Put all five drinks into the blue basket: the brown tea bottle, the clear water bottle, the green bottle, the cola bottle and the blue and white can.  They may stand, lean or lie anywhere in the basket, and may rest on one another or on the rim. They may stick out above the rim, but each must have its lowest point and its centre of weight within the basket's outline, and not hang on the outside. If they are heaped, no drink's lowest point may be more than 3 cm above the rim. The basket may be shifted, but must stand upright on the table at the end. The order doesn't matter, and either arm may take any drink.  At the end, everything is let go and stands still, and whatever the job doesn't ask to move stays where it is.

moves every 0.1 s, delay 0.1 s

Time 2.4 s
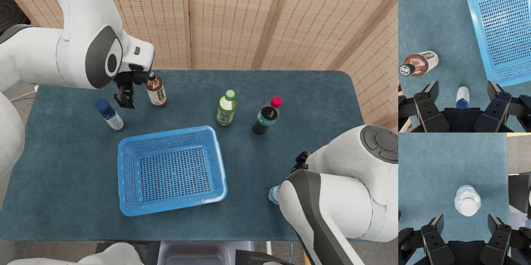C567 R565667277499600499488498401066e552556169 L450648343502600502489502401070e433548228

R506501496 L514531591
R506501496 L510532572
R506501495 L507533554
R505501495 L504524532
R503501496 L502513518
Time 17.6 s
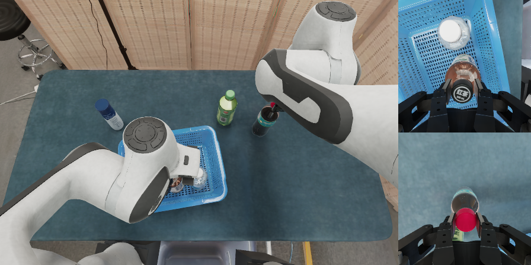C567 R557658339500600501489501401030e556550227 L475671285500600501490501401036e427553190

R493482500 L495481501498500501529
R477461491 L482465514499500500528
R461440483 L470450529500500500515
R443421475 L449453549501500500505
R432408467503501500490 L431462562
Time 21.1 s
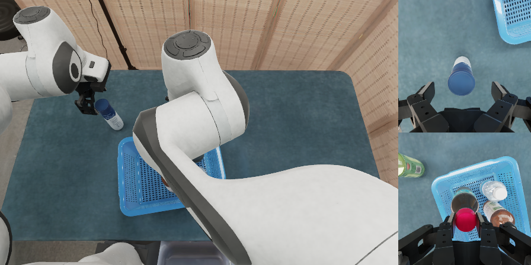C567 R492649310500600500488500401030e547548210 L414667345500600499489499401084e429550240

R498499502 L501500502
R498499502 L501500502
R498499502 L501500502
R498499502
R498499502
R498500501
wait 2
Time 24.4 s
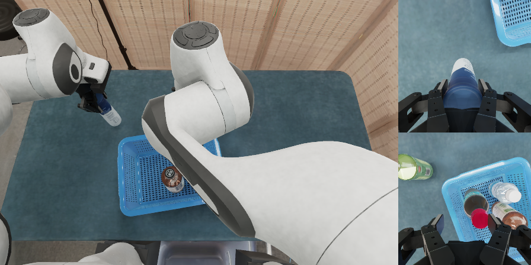C567 R497648319500600503487503401066e547549216 L416664343502600499489499401045e429550237

R556512576496497500500 L553430429501499503490
R549530576495497501500 L558458418501499504490
R544538576495497502500 L560480411501499504490
R531538562496497502500 L555511416501499504490
R521534548497496502500 L548534424501498504490
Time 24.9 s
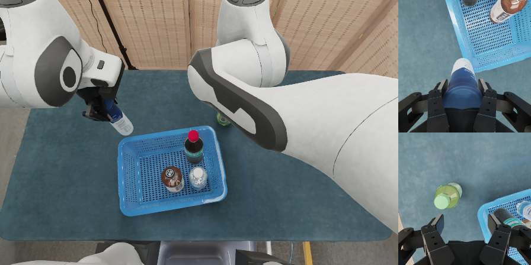C567 R519653343501600502486502401066e551552232 L437642322503600499488499401045e431548208

R509519530498496501500 L535560441501498503490
R502506517499496501500 L525577458502497502490
R500495510499496500500 L515572474503497501490
R500491507500496500500 L509561484502497500490
R500491505500496500500 L506536493
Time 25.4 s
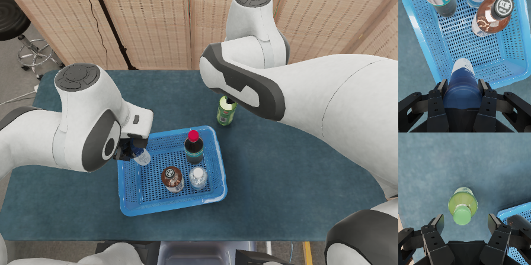C567 R522662352500600501486501401066e553557244 L448666302500600499487499401045e431550197

R500493504499497500500 L506518499
R500495502 L506505501
R501497500 L506501502
L506499501
L506499501
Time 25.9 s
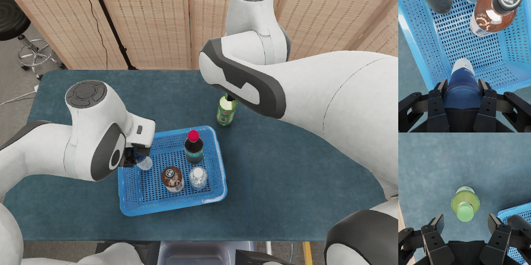C567 R522659353501600500489501401066e553557244 L448670302501600499488499401045e431550200

L506500500
L505500500
L502500500
hold
hold
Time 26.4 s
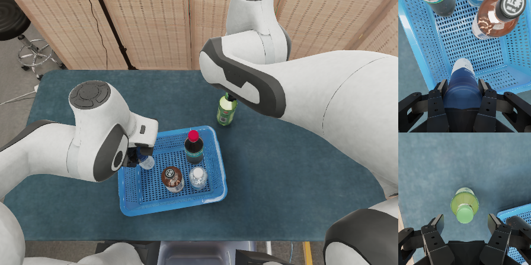C567 R523660353501600500489500401066e552557244 L450670302501600500490500401045e431550200

hold
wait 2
R499509500 L499511500
R498518501 L499523500
R498526501 L499530499
R499531502 L499535498
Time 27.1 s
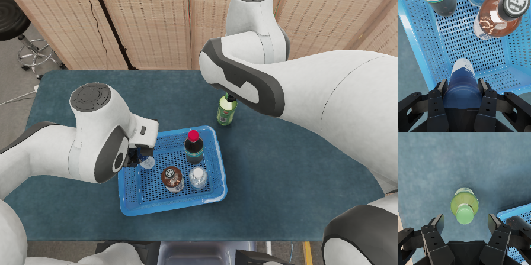C567 R523662353501600499489499401066e552558245 L450672303501600501490502401045e431549201

R499527502 L499528498
R501520501 L499521500
R501510500503500500460 L499511500
R502503499503500499460 L499505501
R502499498503500499460 L499505500
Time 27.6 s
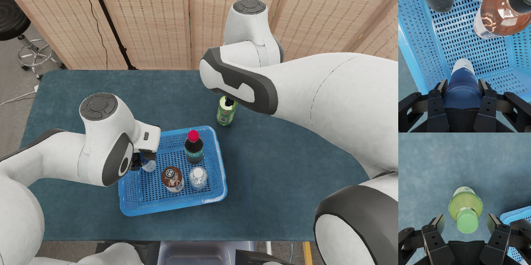C567 R522670354499600497489497401057e553560249 L450680302501600501490501401045e432548208

R502499498503500499460 L499505500
R503499498503500499467 L499505500499500501514
R503499497503500499472 L499506500499500501506
R503498497503500499472 L499505500499500501508
R503498497502500499472 L498504499
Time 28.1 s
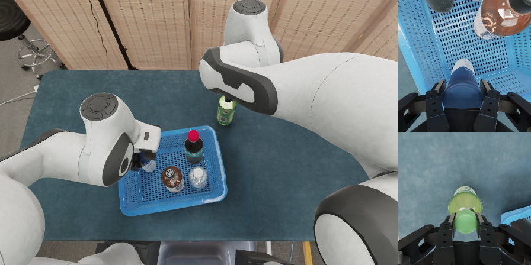C567 R522670354499600498489498401028e553560249 L450680302501600501490501401052e432548208

R500487496 L497493499499500501532
R496475496 L495480500500500500532
R482451496 L483459503500500500530
R468429495 L470441504500500501516
R452411490 L448431506
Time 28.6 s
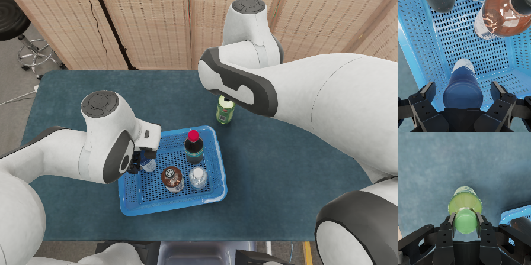C567 R520666354499600500490500400028e552559247 L450678303501600499490499400083e432548208

R440403487 L430429507
R433405480 L418434505
R431412475 L415440504
R433420467498503502490 L418446503
R435425460498503502490 L423449504499503500500
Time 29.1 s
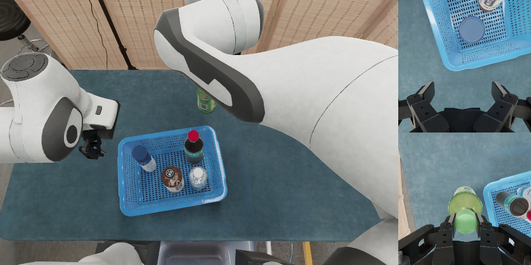C567 R499636348501600502491502400028e547555238 L425656309500600501492501400084e430551196

R442427451498503502490 L438458502498503501500
R447426443497502502490 L452466500498503501500
R456430432497502501490 L471479497497503501500
R464435425498502501490 L483489496497503501500
R474465426498503501490 L490495494496503501500
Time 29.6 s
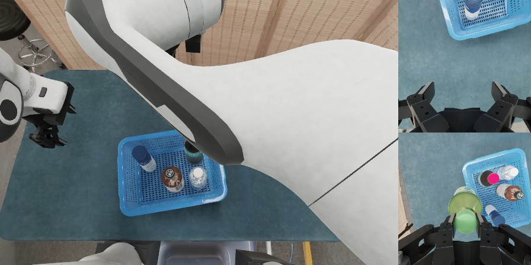C567 R477613330501600501491501400028e544552229 L407644312501600503492503400084e430551195

R482494429498503501490 L492497493496503501500
R492538444498503501490 L492496493497503501500
R499571458498503500490 L492495493497503501500
R502591474499503500490 L493494494498502501500
R503599482499503501490 L495496496
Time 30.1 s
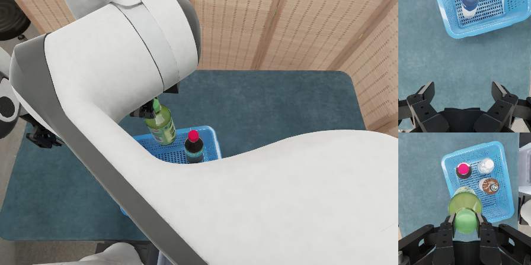C567 R470622310501600501492501400028e544549217 L405643311500600500490500400084e430551196

R502595487499503501490 L497498498
R500589490499503501490 L500499498
R496570493499503501490
R493554497
R492528501
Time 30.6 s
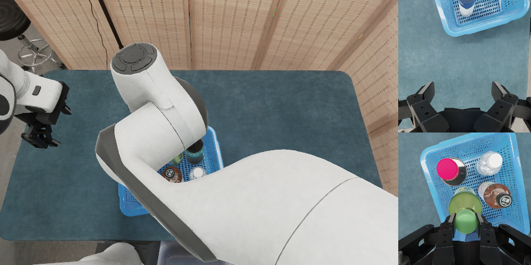C567 R473654306500600500491500400028e544549218 L405643310500600500490500401084e429551196

R491509503
R491497504
R492493504
R492492504
R493492504
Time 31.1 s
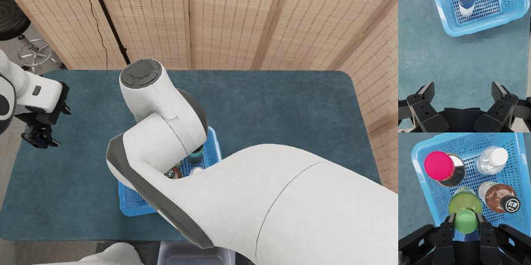C567 R473661305500600499490499400028e543550222 L405643310500600500490500401084e429551196

R493493503
R495495503
R498497502
hold
R502502500
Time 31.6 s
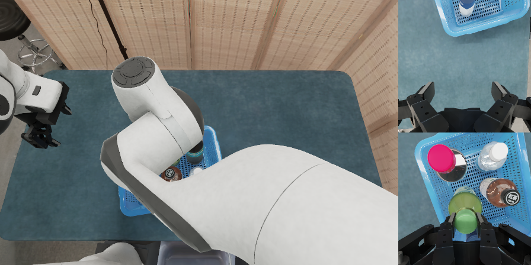C567 R470658306500600501489501401028e543550222 L405643310500600500490500401084e429551196

R502503501
R501503501
R501502501
hold
hold
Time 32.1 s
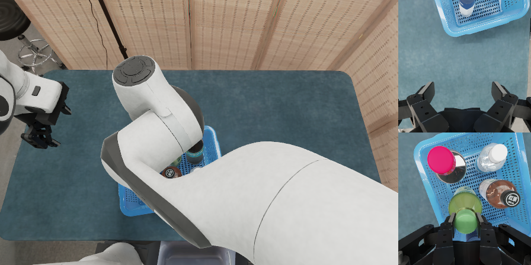C567 R471659306500600500489500401028e543550223 L405643310500600500490500401084e429551196

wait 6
R501511500
R501523500
R500531500
R499536500
R499531500
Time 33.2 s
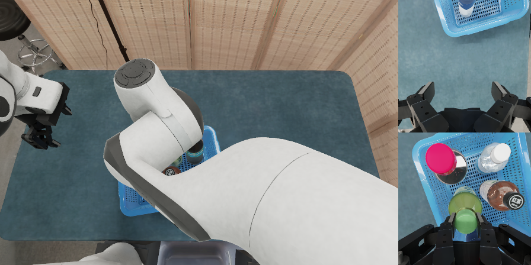C567 R471663306501600499490499401028e542551224 L405643310500600500490500401084e429551196

R499524499
R499514499
R500507499
R500508498
R500507498
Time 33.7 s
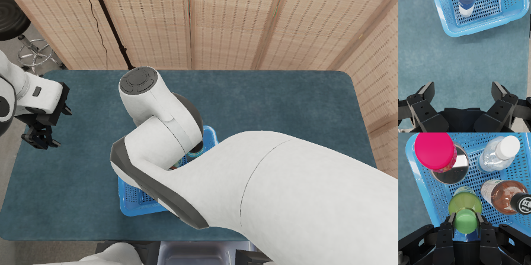C567 R471668307501600498490499401028e541552228 L405643310500600500490500401084e429551196

R500507498502501501514
R500508498502501501506
R501507497501501501508
R502507496
R502491496500500500532
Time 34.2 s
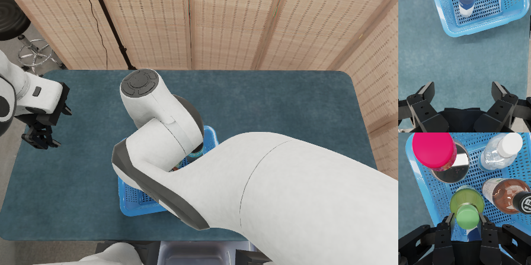C567 R471670307500600500489500401036e542552228 L405643310500600500490500401084e429551196

R501475498500500500531
R500445499500500500540
R501418498500500500530
R501413496499500500522
R501418494499499501510
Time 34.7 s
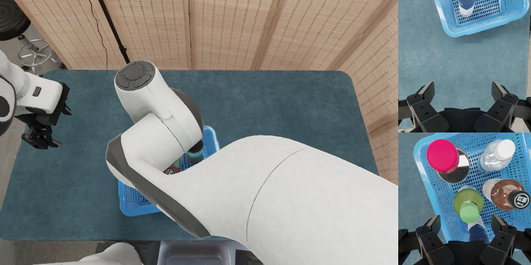C567 R471660308501600501488502401077e542551224 L405643310500600500490500401084e429551196

R501445492498498502505
R501470492497497502500
R501488493495497502500
R500495494495497502500
R500495494495497502500
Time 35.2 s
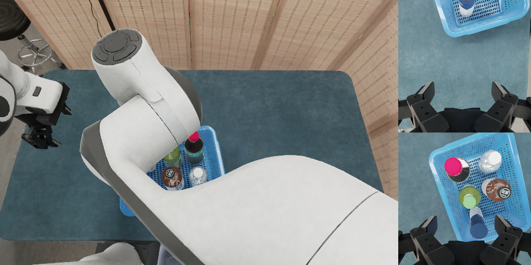C567 R471644308502600504487505401085e544549216 L405643310500600500490500401084e429551196

R500495494495497502500
R500495496496497502500
R500494499497498501500
R500495500
R499496500
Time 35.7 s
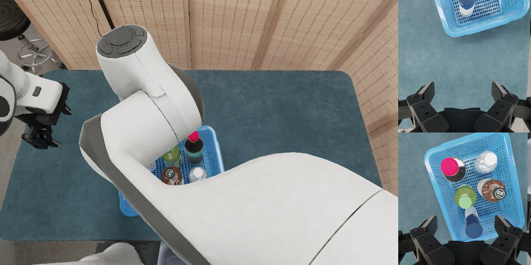C567 R471643306500600500489500401085e544549216 L405643310500600500490500401084e429551196

R499499500
hold
hold
hold
hold
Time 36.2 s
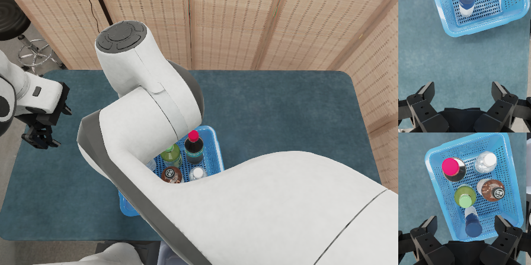C567 R471642306500600500489500401085e544549216 L405643310500600500490500401084e429551196

hold
hold
hold
hold
hold
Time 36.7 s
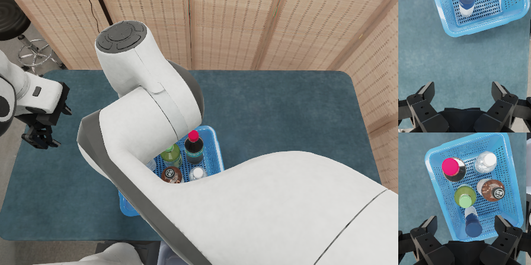C567 R471642306500600500489500401085e544549216 L405643310500600500490500401084e429551196

hold
hold
hold
hold
hold
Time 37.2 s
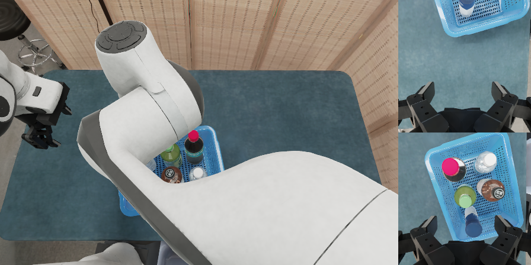C567 R471642306500600500489500401085e544549216 L405643310500600500490500401084e429551196

done
